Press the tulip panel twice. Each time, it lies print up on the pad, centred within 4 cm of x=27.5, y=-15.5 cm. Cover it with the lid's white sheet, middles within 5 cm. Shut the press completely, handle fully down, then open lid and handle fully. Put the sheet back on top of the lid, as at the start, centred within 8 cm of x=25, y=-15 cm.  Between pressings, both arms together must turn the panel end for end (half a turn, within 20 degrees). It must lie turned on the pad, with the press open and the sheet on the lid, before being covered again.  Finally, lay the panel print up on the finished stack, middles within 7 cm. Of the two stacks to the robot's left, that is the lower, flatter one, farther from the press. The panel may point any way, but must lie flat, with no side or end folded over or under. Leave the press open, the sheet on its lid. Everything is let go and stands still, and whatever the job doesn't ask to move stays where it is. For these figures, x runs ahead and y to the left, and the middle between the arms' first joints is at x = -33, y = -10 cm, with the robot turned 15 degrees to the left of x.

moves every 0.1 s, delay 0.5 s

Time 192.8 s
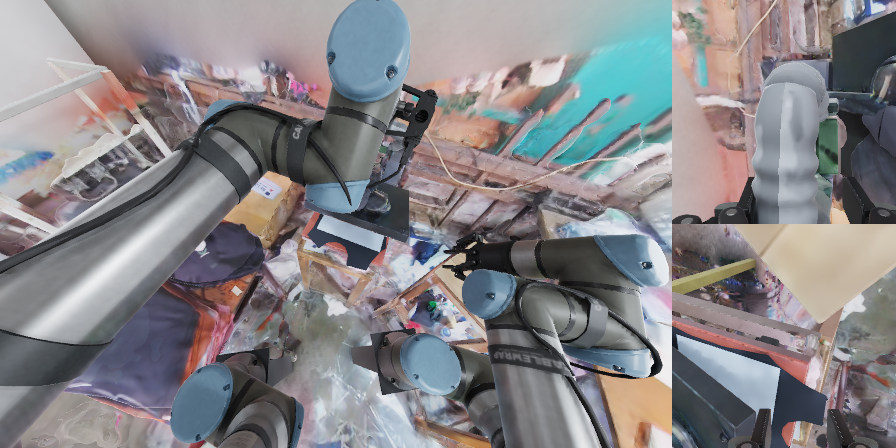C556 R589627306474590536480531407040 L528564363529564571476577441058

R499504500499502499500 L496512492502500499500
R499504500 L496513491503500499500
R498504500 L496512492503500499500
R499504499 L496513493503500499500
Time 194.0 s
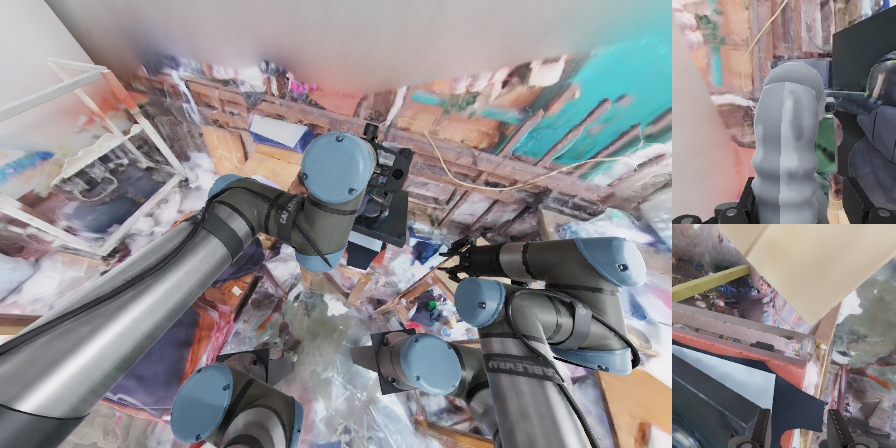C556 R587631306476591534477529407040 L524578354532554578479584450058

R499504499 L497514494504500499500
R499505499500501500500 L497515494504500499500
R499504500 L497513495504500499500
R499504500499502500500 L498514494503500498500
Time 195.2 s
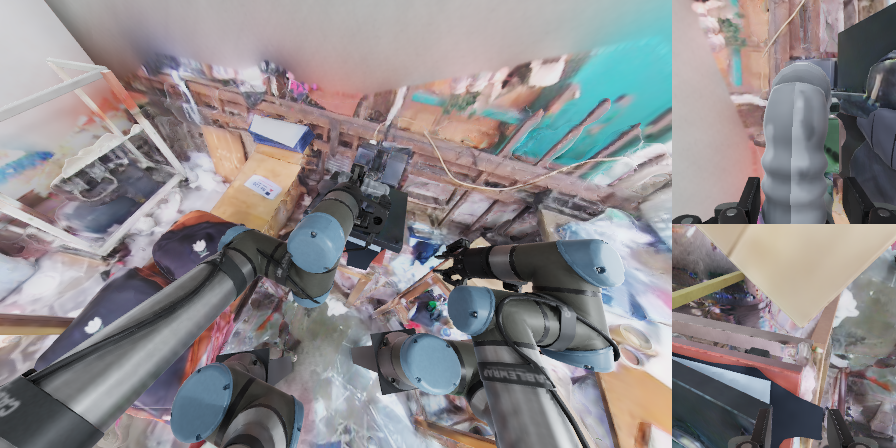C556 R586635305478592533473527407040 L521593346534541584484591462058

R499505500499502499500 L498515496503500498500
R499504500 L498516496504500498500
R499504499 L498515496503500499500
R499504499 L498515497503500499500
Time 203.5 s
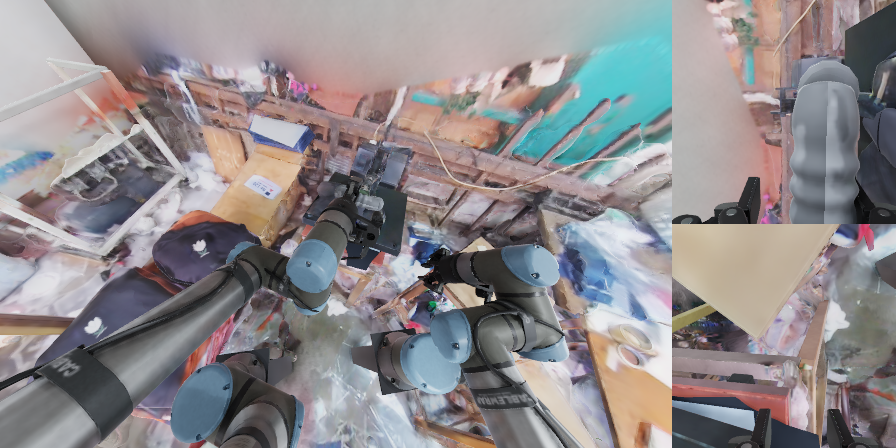C556 R581649304486595527462520410040 L521595347535538586486593465058

L513453528490500504500
L514454531491500503500
L515455532491500503500
L516458534491500503500
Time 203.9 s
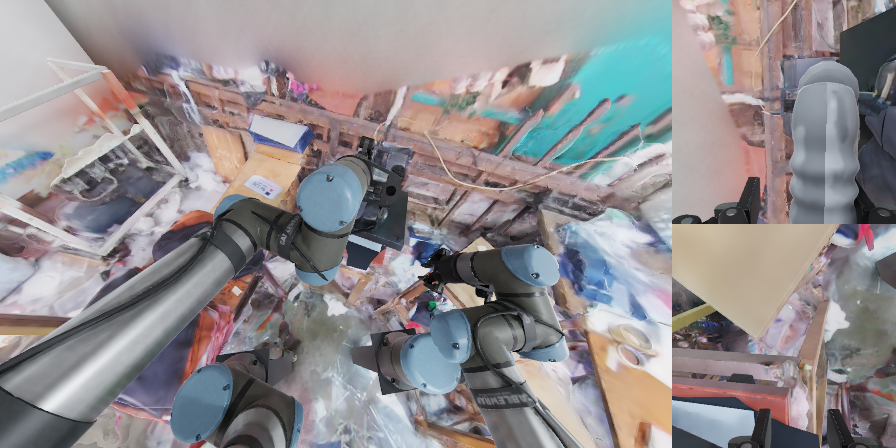C556 R581649304486595527462520410040 L524577354532553579480585451058

L516460535491501504500
L517461537491500504500
L517463539491500504500
L518465541493500503500
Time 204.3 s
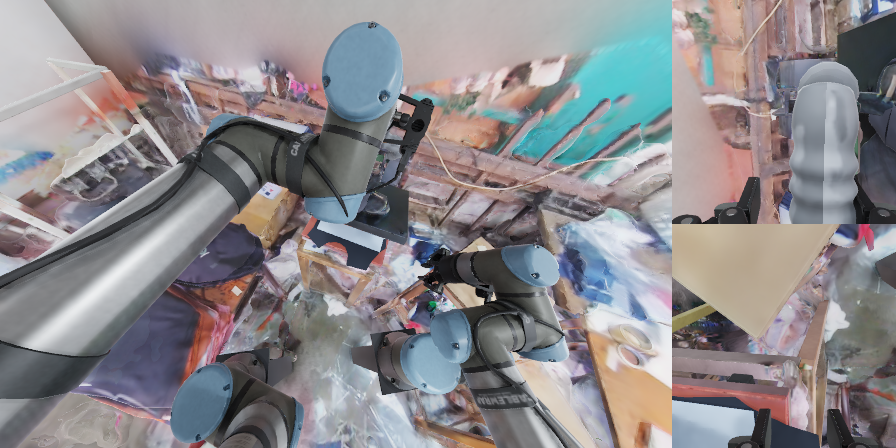C556 R581649304486595527462520410040 L529563364529563572477578442058

L518467542497501501500
L516472535
L513479529502500499500
L509487520
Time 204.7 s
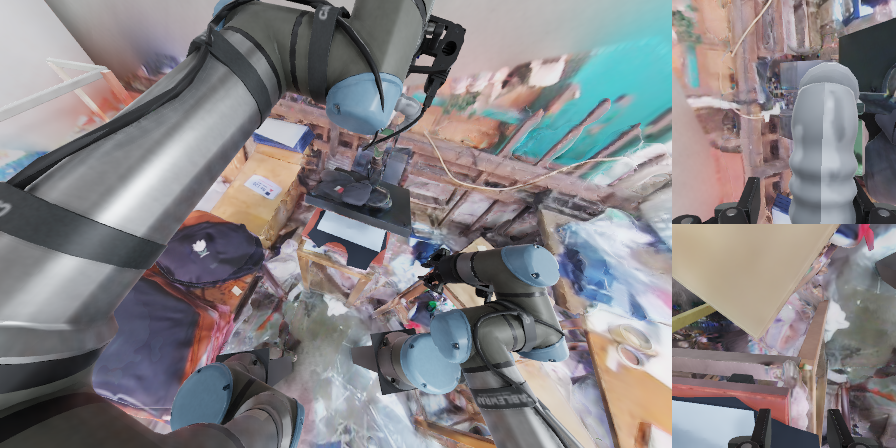C556 R581649304486595527462520410040 L535547379526573563473568432058

L507490517502500499500
L506492513
L505493512502500499500
L505493513503500499500
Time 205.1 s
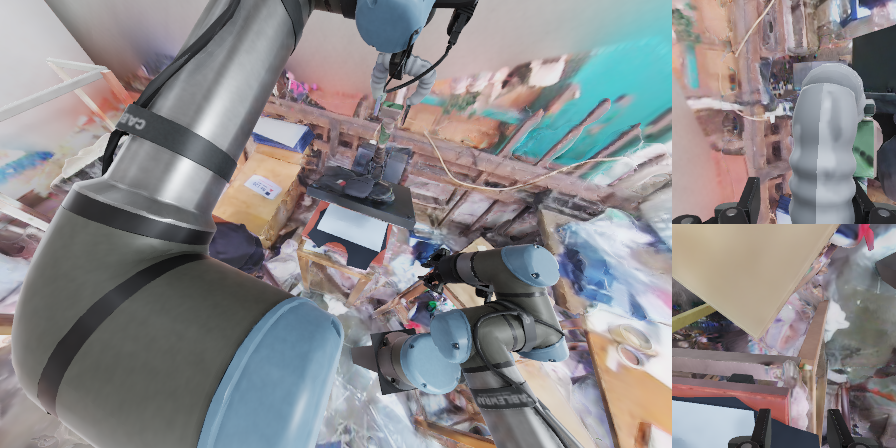C556 R581649304486595527462520410040 L541536392525575561471566431058

L505492513505500498500
L506492515505500498500
L506492514505500498500
L506493514505500498500
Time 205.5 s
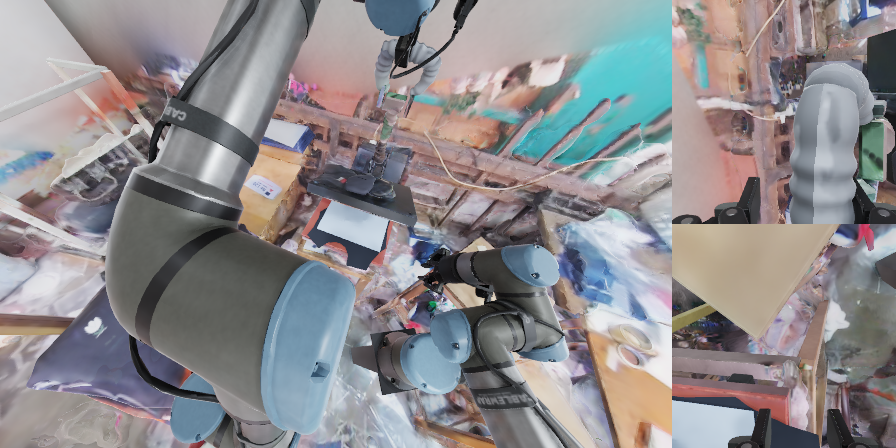C556 R581649304486595527462520410040 L543533397526573563472568432058

L506492514505500498500
L506492514505500498500
L506493514505500498500
L506493514505500498500
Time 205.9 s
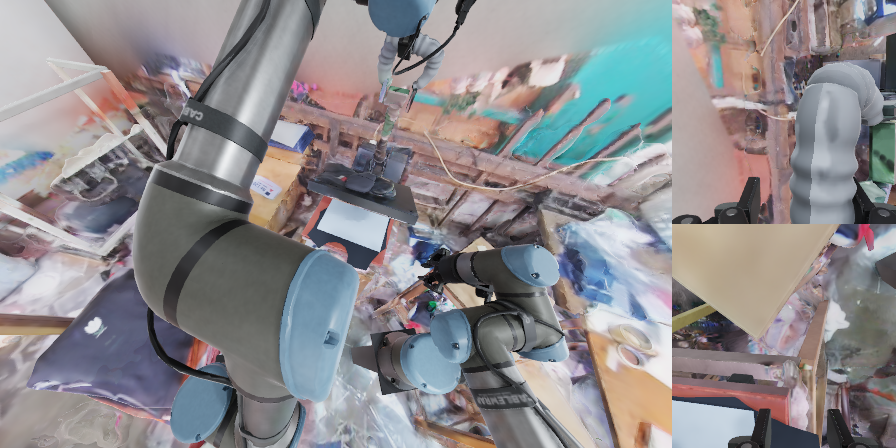C556 R581649304486595527462520410040 L545530402527569566474572436058

L506493514506500498500
L507493514506500497500
L506494514506500497500
L507494515506500497500
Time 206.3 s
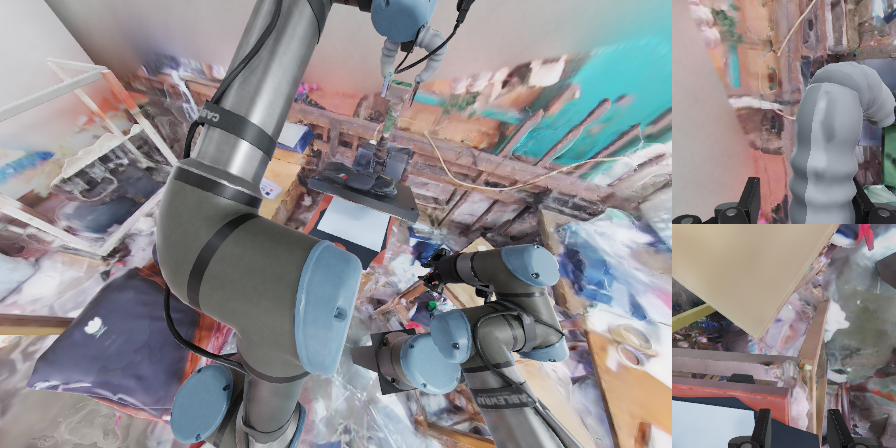C556 R581649304486595527462520410040 L548527407529564571476577441058

L506494515506500498500
L506493515507500498500
L506494514506500498500
L504496509504500498500
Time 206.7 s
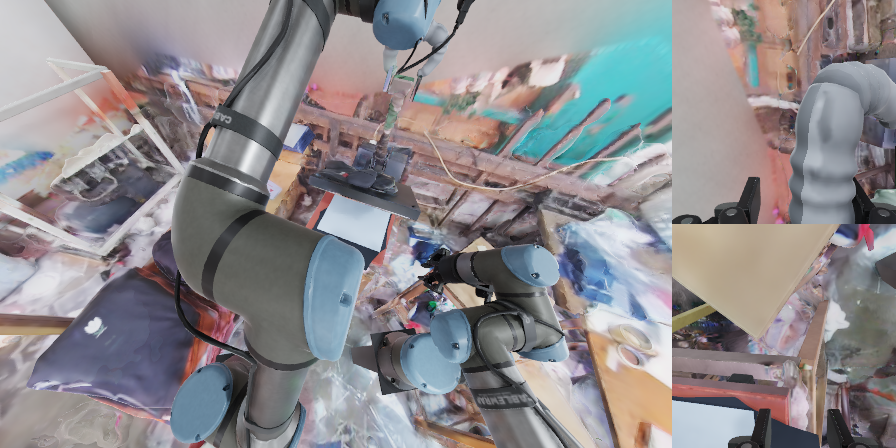C556 R581649304486595527462520410040 L550525412531558575478581446058

L504497508504500498500
L504496509504500498500
L504495510505500498500
L504496510504500498500
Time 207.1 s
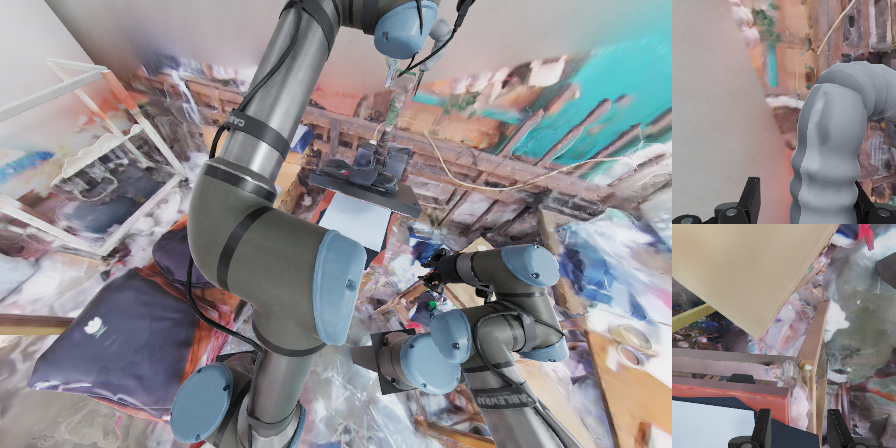C556 R581649304486595527462520410040 L552523417532552579480586452058

L503496508504500498500
L504497508504500499500
L503497506503500499500
L502498506503500499500
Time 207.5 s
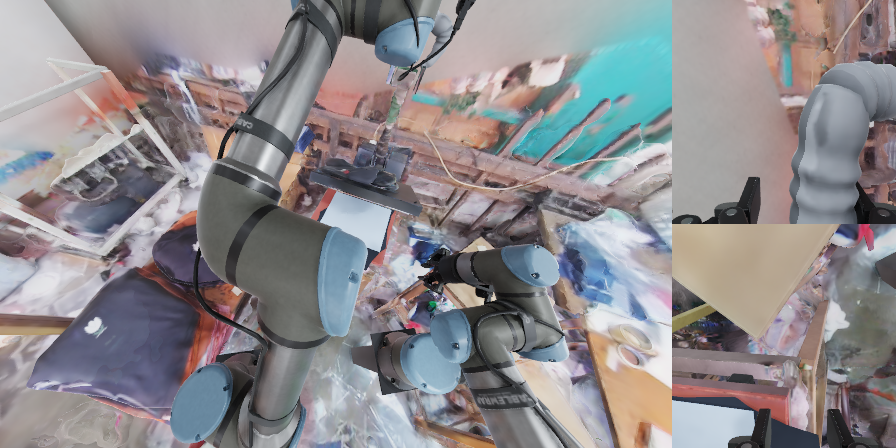C556 R581649304486595527462520410040 L553522421534546582482589457058

L502497505
L502497505503500499500
L502498505
L502498504503500499500
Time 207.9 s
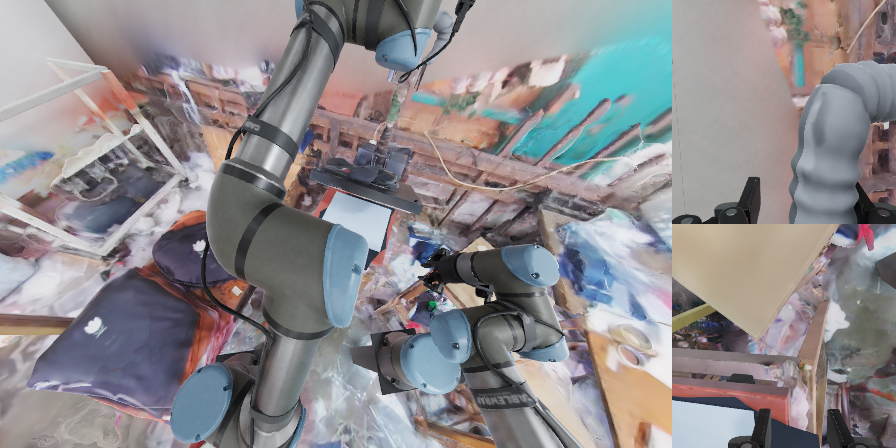C556 R581649304486595527462520410040 L555521424534542584484591461058

L502498504
L501498503
L501498503501501499500
L501498503
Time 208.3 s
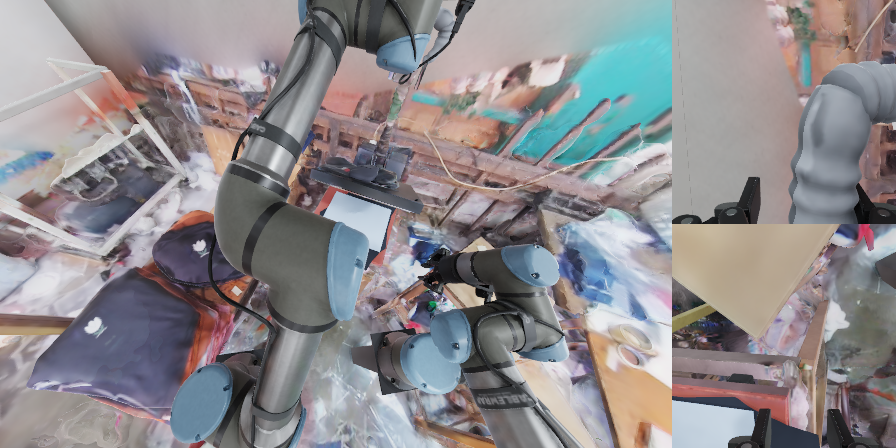C556 R581649304486595527462520410040 L555520426535539585485592464058

L501498503502500499500
L501498503
L501498502
L501498502501500499500
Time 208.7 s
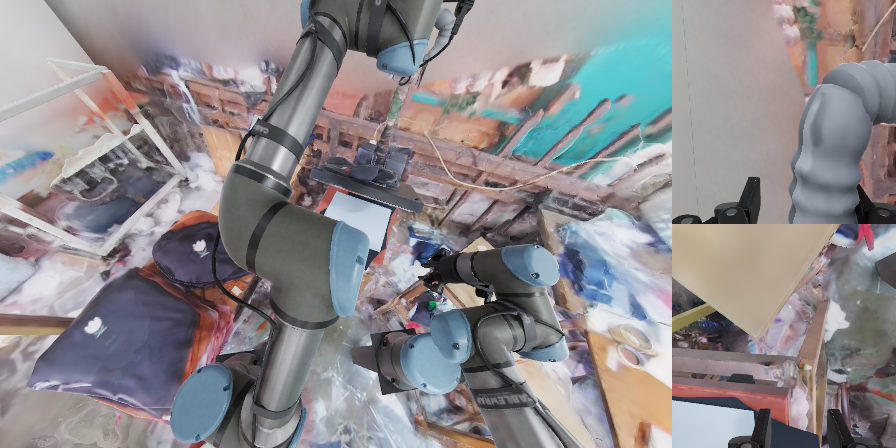C556 R581649304486595527462520410040 L556520427535537586486593466058

L501498502
L501498502502501499500
L501498502
L501498502502500500500
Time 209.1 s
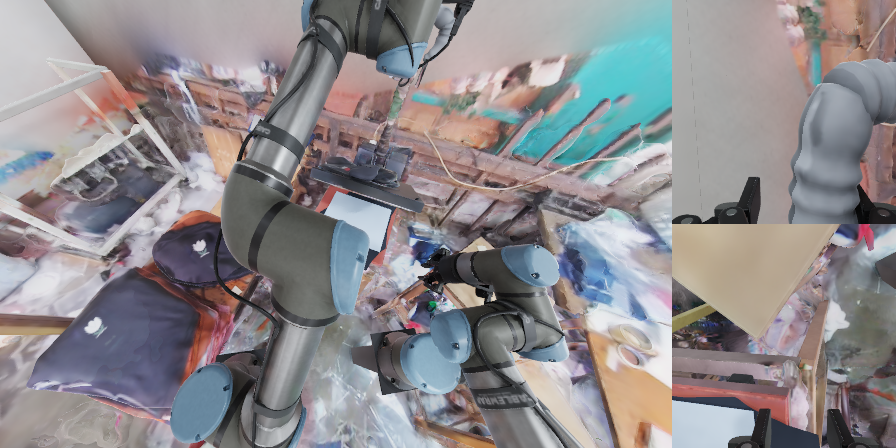C556 R581649304486595527462520410040 L556519428535536587487593467058

L501497502
L500498502
L500498501
hold
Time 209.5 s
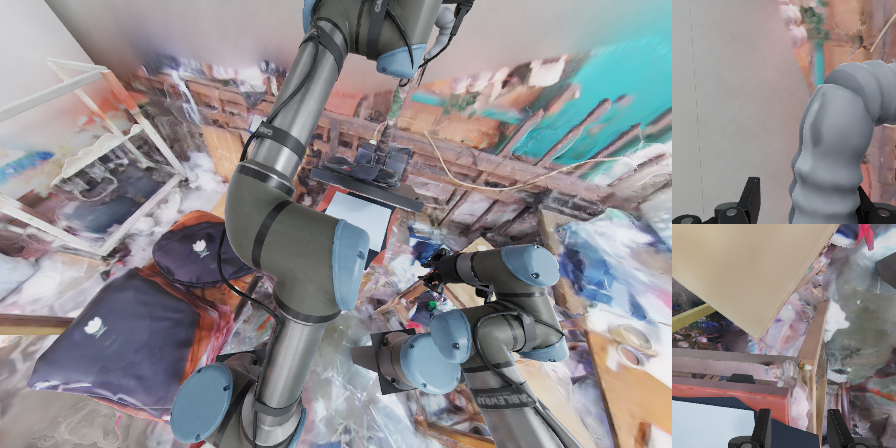C556 R581649304486595527462520410040 L557519429536534587487594469058

hold
hold
hold
hold
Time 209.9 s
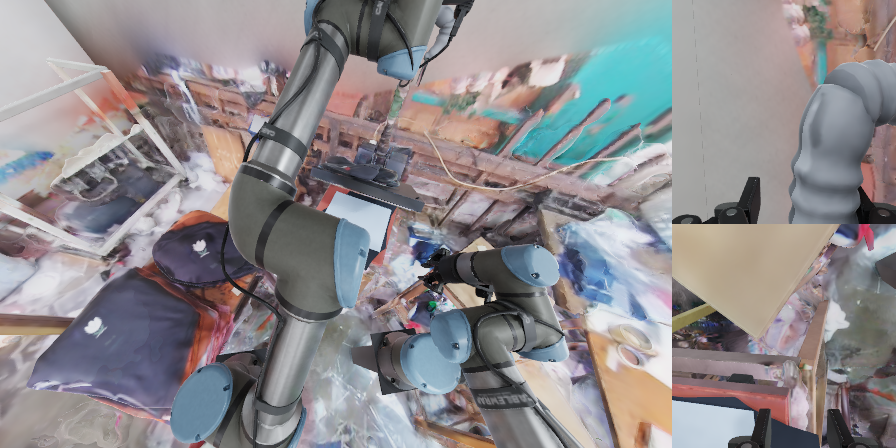C556 R581649304486595527462520410040 L557519430536533587487594469058

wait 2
L500499498
L498499496
L496499492
L494500488498500501500
L492502483497500501500
L489505479496500502500
L487508474496500502500
L485509469495500502500
L483513464494500502500
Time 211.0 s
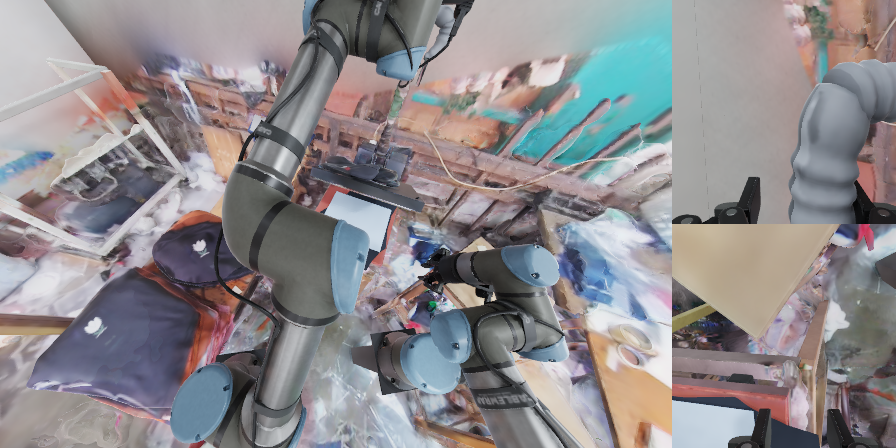C556 R581649304486595527462520410040 L556518427536533587487594470058

L480516459494500502500
L478520453494500503500
L476525448494500503500
L475532444493500503500
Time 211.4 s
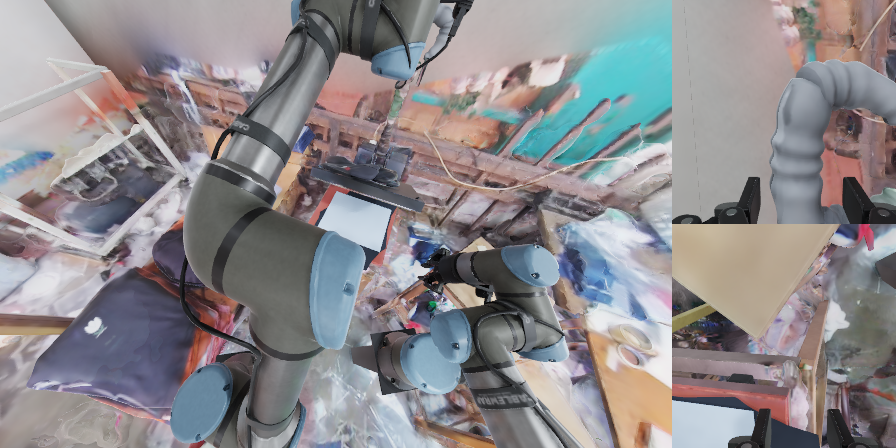C556 R581649304486595527462520410040 L552520420535537586485593466058

L473536441493500502500
L472542438493500503500
L471546435493500503500
L471552433493500503500
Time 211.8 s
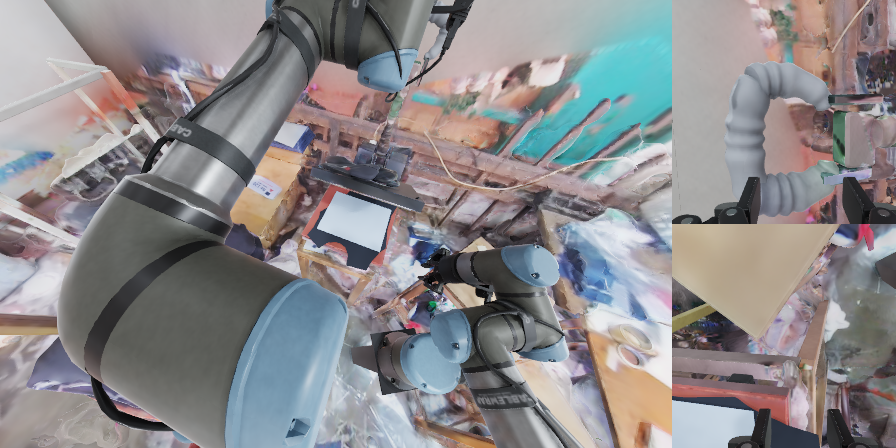C556 R581649304486595527462520410040 L545525405534544583483590459058

L471555432493500502500
L472560432493500503500
L472561433494500503500
L473563435494500503500
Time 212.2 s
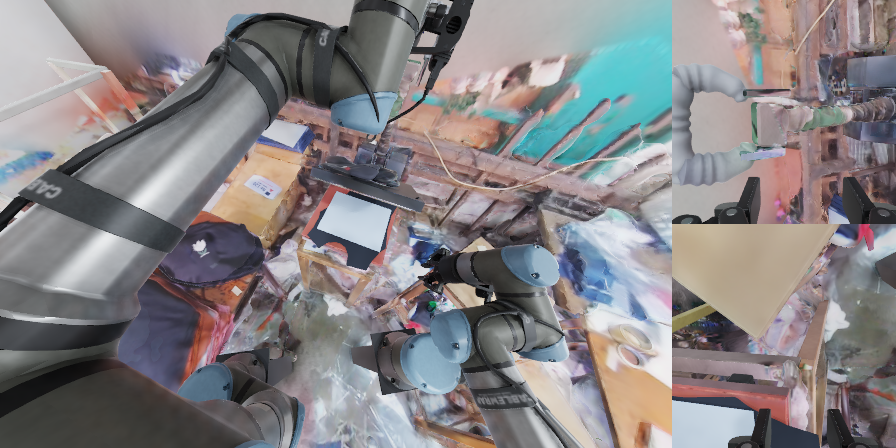C556 R581649304486595527462520410040 L535538383532552579480585452058

L474563437494500502500
L477562442494500502500
L479560447495500502500
L481557452495500502500
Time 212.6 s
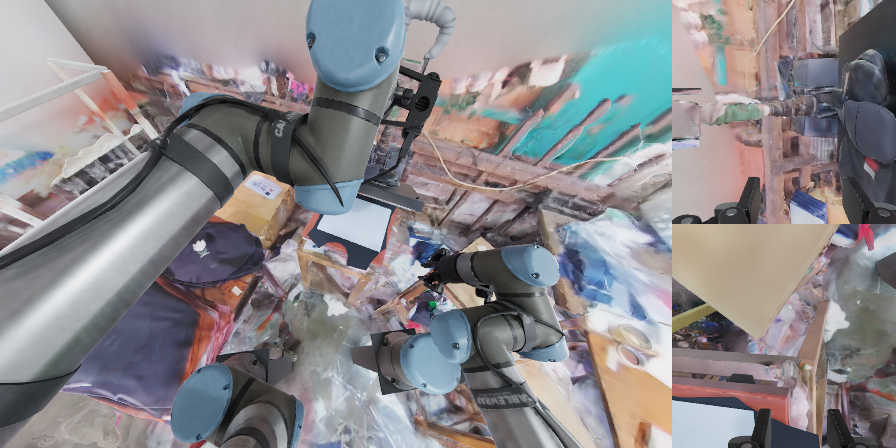C556 R581649304486595527462520410040 L523561355530560574477580444058

L483552457495500502500
L486545464496500501500
L489538471497500501500
L492529479
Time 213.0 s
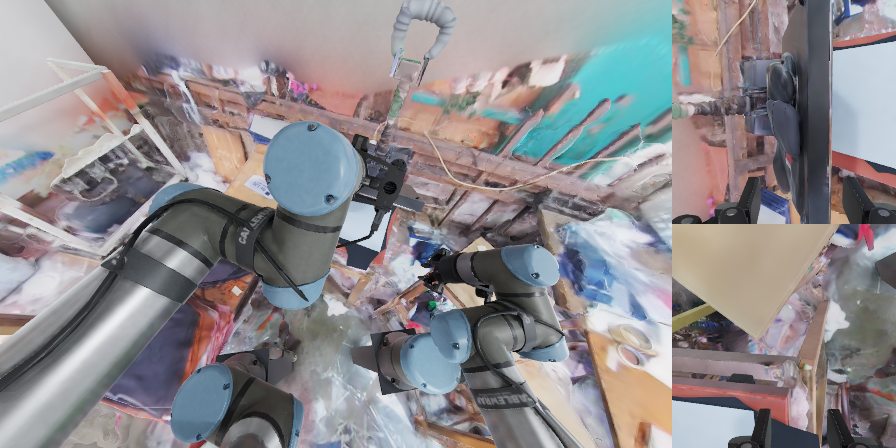C556 R581649304486595527462520410040 L515580335529565570475576440058

L495519487
L497510494
L499505498
L499503499
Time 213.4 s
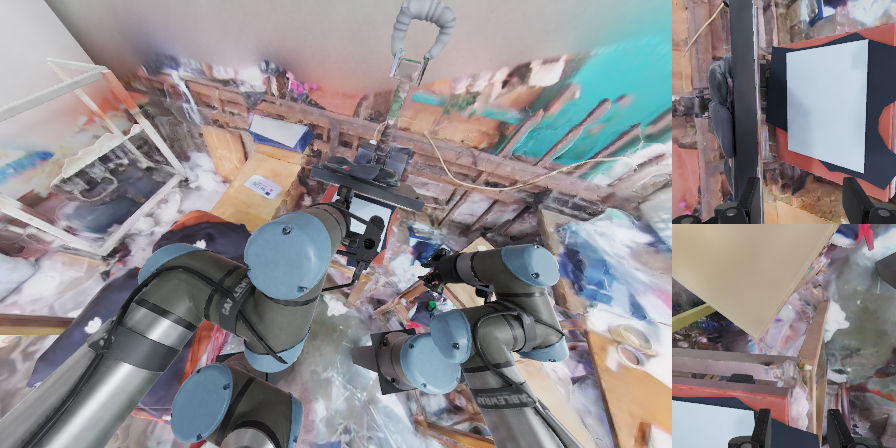C556 R581649304486595527462520410040 L509599319528569567474572436058

L500504498
L500504498
L500504499
L499502500
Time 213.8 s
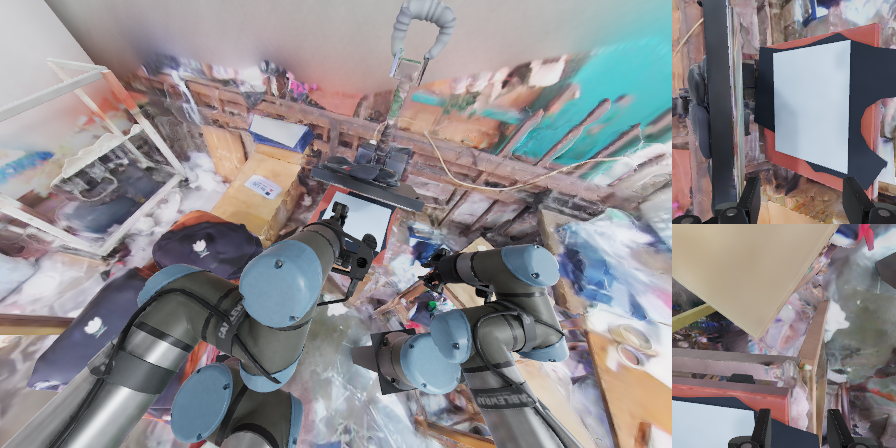C556 R581649304486595527462520410040 L508603316527570566474572436058

L500502500
hold
hold
hold
hold
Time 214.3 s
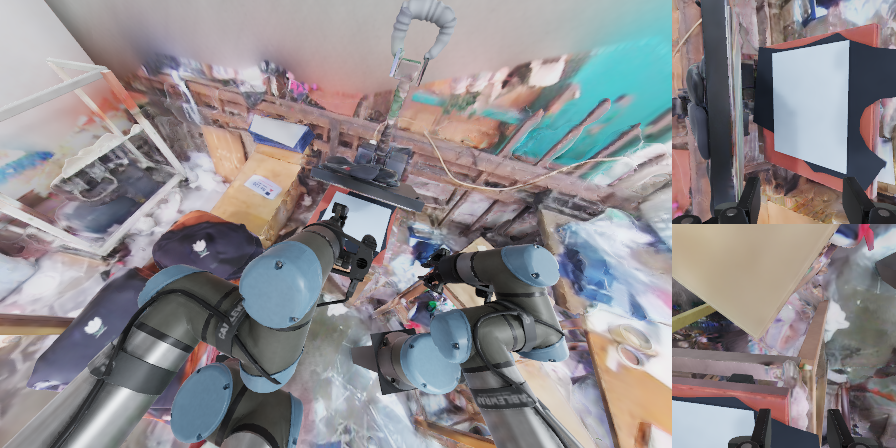C556 R581649304486595527462520410040 L508603316527570566474572435058

L500500501
L501502505
L503505511
L506507517501500499500
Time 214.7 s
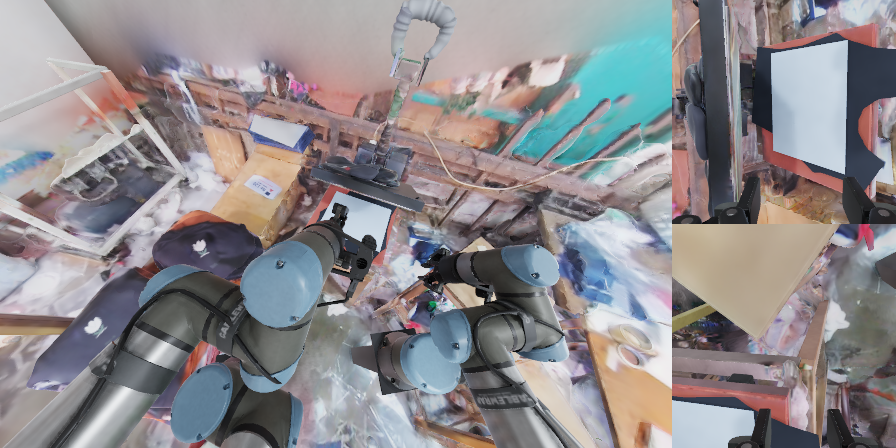C556 R581649304486595527462520410040 L508604316527570566473571435058

L508509522502500499500
L509512526503500499500
L510517529504500499500
L511520531504500498500
L511523532504500498500
L511526533504499498500
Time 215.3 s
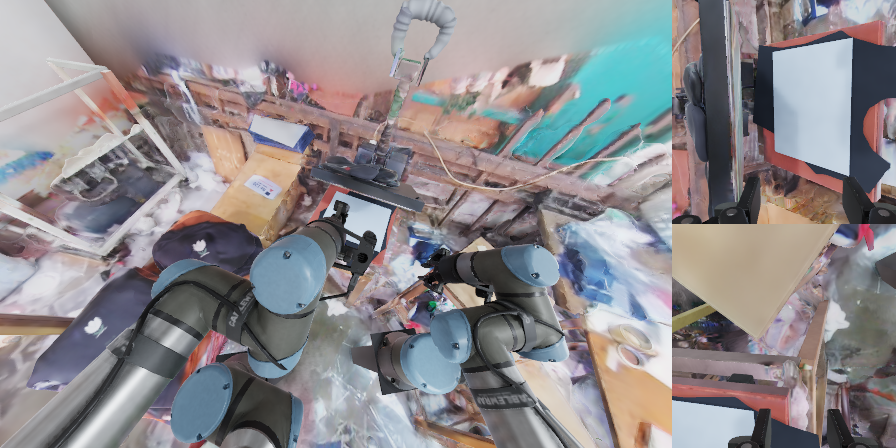C556 R581649304486595527462520410040 L510606322528569567474572436058

L511530532505499498500
L510533531506499498500
L509535528506500498500
L507537526506500498500
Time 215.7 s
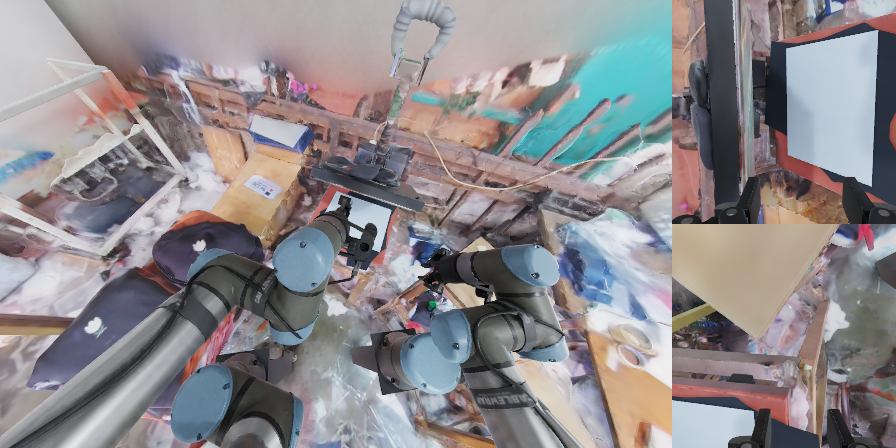C556 R581649304486595527462520410040 L513612331529566570475576439058

L506538522505500497500
L505540518506500497500
L504540514506500497500
L502540510506500498500
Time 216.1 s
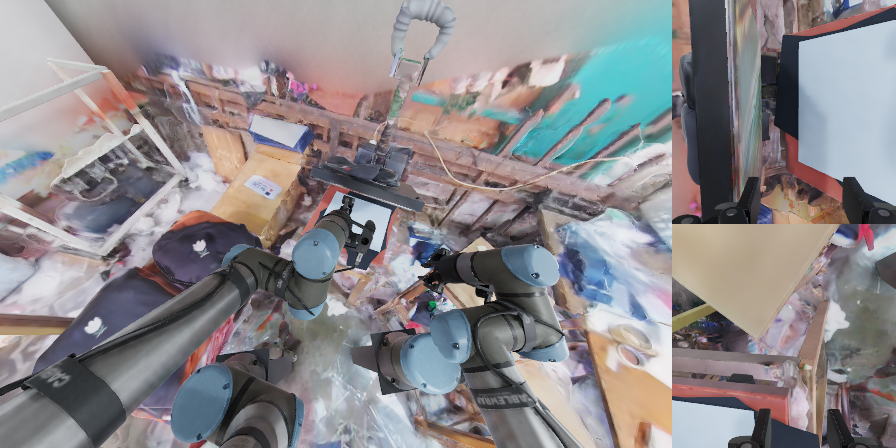C556 R581649304486595527462520410040 L517622343530560574478580444058

L500539506505500498500
L499537502505500498500
L498536499505500498500
L497533496505500498500
